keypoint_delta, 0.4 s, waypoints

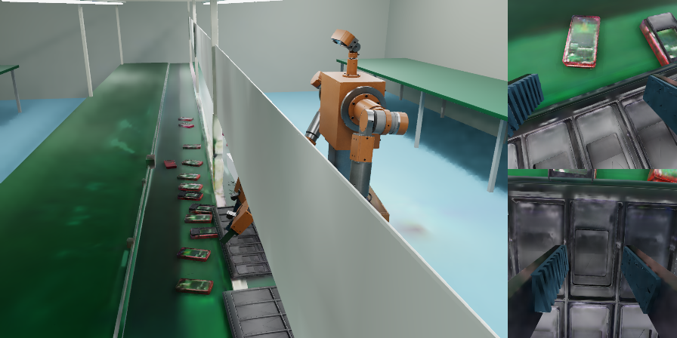R -68 822 1706, -30 95 -7, -24 -1 97, 47. L -101 800 1484, -64 77 8, 13 1 99, 87. Camera 879, 0 34 94, 100 0 0

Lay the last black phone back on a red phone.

R502510500500500496499500505 L500500500500500505500500496
